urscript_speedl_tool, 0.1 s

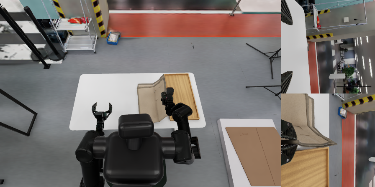R 214 1096 630, 1 57 82, 100 -1 0, 9. L -300 1118 563, -5 11 99, 100 9 4, 93. Camera 1280, 1 87 49, 100 -1 0

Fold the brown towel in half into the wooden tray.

speedl(in_tool([0.219, 0.069, 0.009, 0.08, 0.01, -0.08]), a=5) # right
rq_move(255) # right
speedl(in_tool([0.000, 0.000, 0.000, 0.00, 0.00, 0.00]), a=5) # left
rq_move(0) # left
